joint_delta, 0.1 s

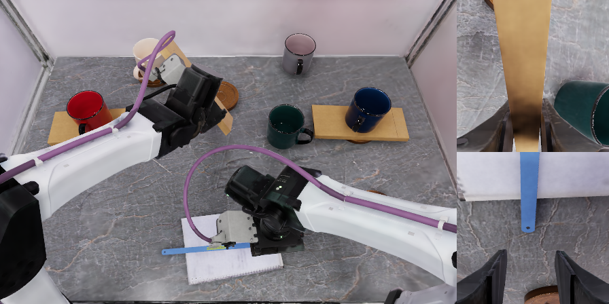R joints 52 93 59 -56 1 -43, 169 -125 57, 0 -2 -100, 99 11 0, 36. L joints -36 106 79 -16 -23 -61, 429 34 145, 78 -8 -62, 32 -80 51, 16. Camera 1 -5 718, 49 0 -87, 0 -100 -1

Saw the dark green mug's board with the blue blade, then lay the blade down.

L509614549746464242484
